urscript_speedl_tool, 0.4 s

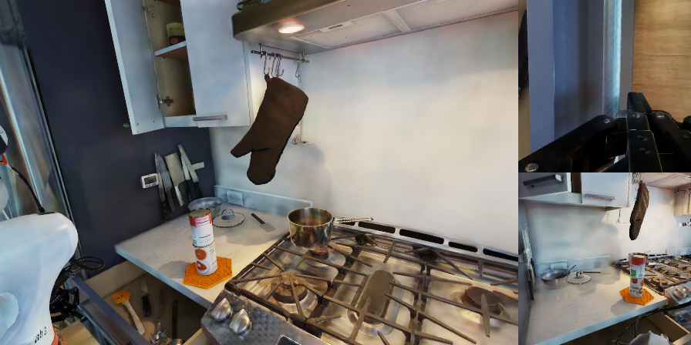R -685 652 732, 45 86 23, -53 47 -71, 0. Camera 563, -2 25 97, 100 8 0

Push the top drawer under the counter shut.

speedl(in_tool([-0.021, -0.159, 0.095, 0.23, -0.01, 0.04]), a=5)
rq_move(254)
